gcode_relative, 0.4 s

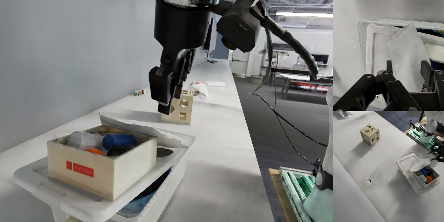R 441 251 250, 14 -40 -91, 13 91 -38, 47. Camera 354 611 341, 24 -93 -29, -96 -27 7

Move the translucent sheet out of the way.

G91 G1 X0.7 Y25.0 Z1.4 A-0.9 B-1.2 C0.8 S39.7
